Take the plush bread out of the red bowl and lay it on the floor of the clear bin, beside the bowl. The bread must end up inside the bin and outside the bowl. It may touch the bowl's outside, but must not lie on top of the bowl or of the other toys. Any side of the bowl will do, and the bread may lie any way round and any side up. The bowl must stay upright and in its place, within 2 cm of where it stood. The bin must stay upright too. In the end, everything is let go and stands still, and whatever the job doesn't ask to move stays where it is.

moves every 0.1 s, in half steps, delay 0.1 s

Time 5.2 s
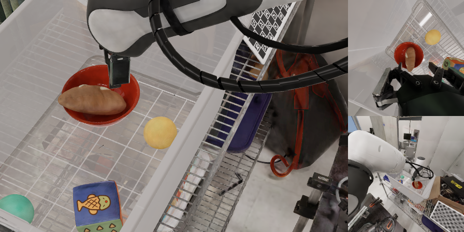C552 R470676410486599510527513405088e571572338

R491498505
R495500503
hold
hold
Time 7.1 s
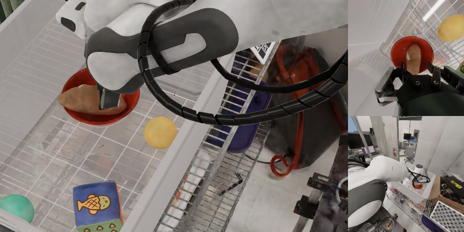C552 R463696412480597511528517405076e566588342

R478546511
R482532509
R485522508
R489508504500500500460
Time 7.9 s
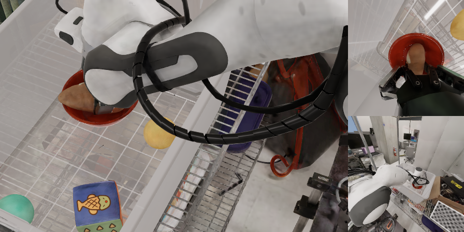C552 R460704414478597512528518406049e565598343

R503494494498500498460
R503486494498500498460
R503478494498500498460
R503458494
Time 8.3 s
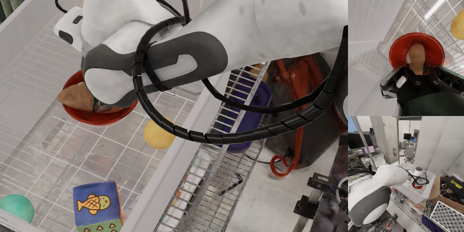C552 R459704415478597512528518406046e565597343

R505442493
R504420486
R508404477
R509404467497500493490
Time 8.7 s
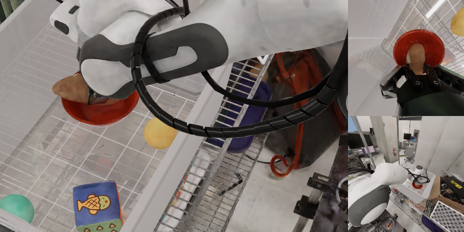C552 R457697416476596513527520406046e565595343

R513412457497500493490
R520442461497500491490
R526468466495502491490
R531488472495502491490
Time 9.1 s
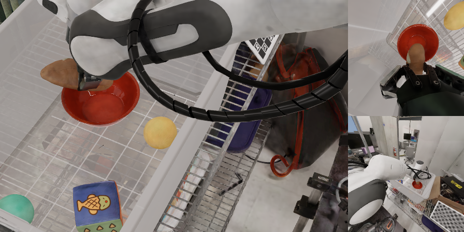C552 R455685413475596513529520406046e566588341

R530496478497504491490
R527496482497504491490
R525494484497504491490
R523492485497504493490
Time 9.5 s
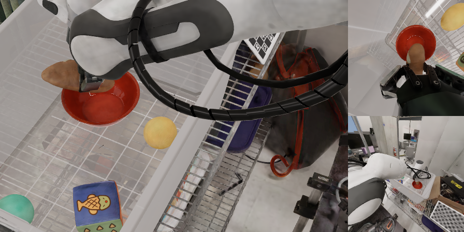C552 R456685412476596512528519406046e566586341

R520496487499502494490
R515502492
R511506496
R506506501
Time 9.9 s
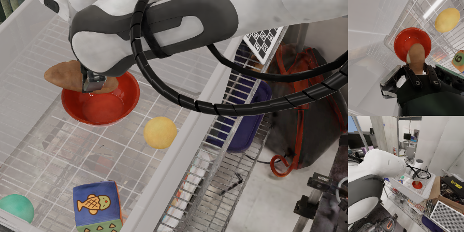C552 R458684410478597511528517405046e567583340

R501506506
R499502508
R497500508
R495500505
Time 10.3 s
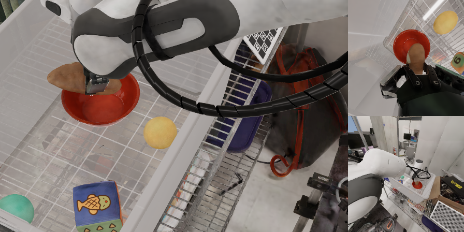C552 R459684410479597511528517405046e567583340

R493500503
R493500503
R493500503
R493500503
R493500505
R486500484502502498490
R480502462505506495490
R472502435508510489490
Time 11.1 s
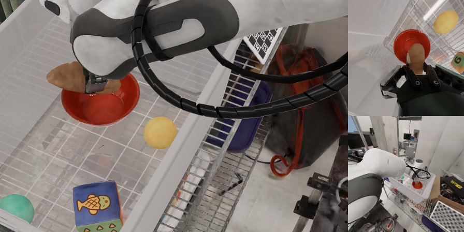C552 R458684409480597512528517405046e566583339

R469504414511512483490
R479504430508510485490
R481504430511512483490
R484506433511514482490
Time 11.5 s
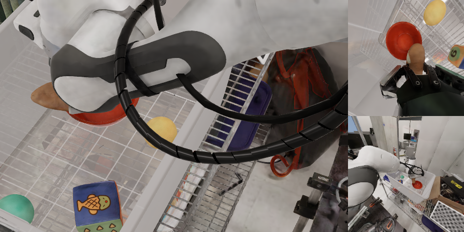C552 R453684398486597518524521405046e562583331

R487508441511514483490
R483534443508512485490
R482560449508508489490
R485568465506506491490
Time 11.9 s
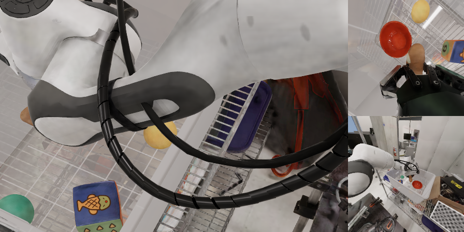C552 R451685387495597524520524405046e558584324

R488586484503504494490
R492596497
R495594505
R493588509
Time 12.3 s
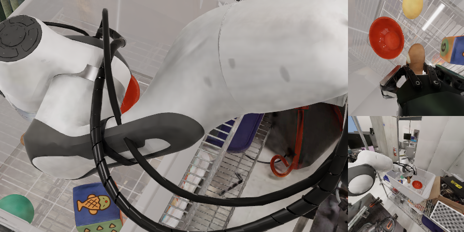C552 R451695383498597525519525405046e556591322

R489572508
R487558508
R487542508
R487534508
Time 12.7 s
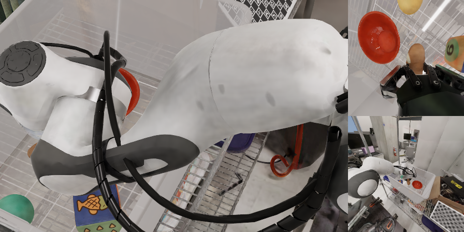C552 R451705383500597525519525405046e554598323

R489522508499500504527
R489516506499500504527
R491512507500500502527
R493510505500500502520
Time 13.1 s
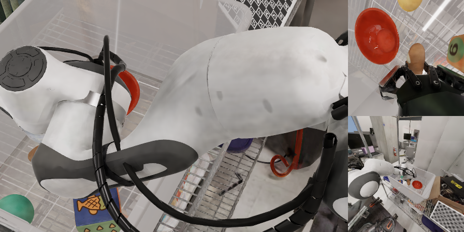C552 R450707383499597526519525405057e554600323

R493512505500500502510
R497514504
R498498502
R498480500
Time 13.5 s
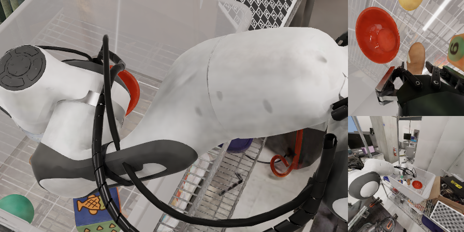C552 R450707383499597526518526405073e554600323

R497446493
R500416488
R509382479498500500515
R523360469496500497515
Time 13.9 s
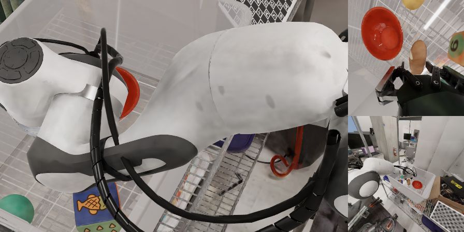C552 R447701384496596527518527406074e555598323

R539356458495500495514
R550360451495500493500
R556384452493500491500
R558404455493500491500
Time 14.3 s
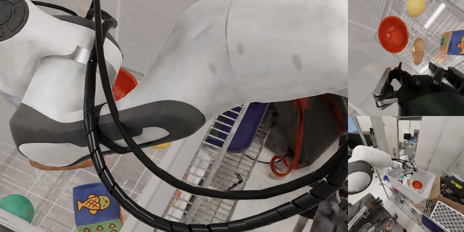C552 R446680383495596528517528406088e557585321

R551442461495500493500
R543472470495500493500
R538494476495500493500
R534502479497500493500
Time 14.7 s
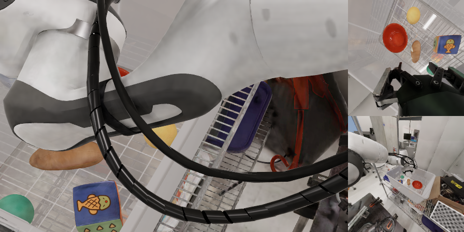C552 R449671380496596527517527405088e560576319

R529502480497500495500
R525496482
R521494483
R518496489
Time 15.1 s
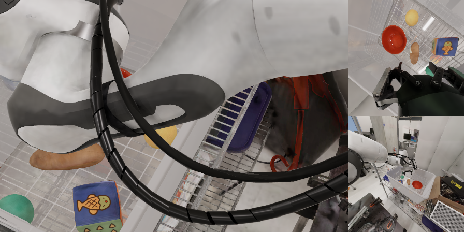C552 R451671379497596527518527405088e560574318

R513502492
R507506497
R500506500
R494506501
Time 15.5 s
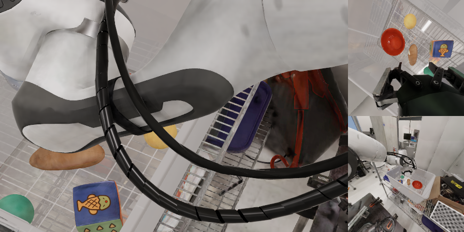C552 R454670377499597526518525405088e562571318

R492502501
R491502503
R491502503
R493502505
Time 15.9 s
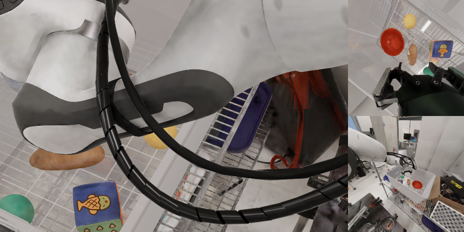C552 R454671377499597525518525405088e562571318

R495502503
R495502503
R495502503
R495502503
R495502503
R495502503
R496502501
R496502501
R496502501
R496502501
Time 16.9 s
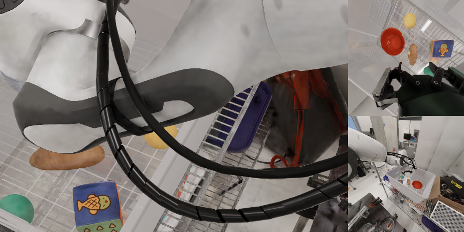C552 R453671377498597525518525405088e562571318

hold
hold
hold
hold
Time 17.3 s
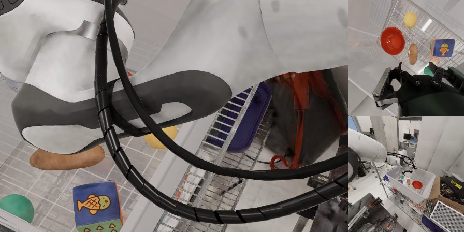C552 R453671377498597526518526405088e561572318

done
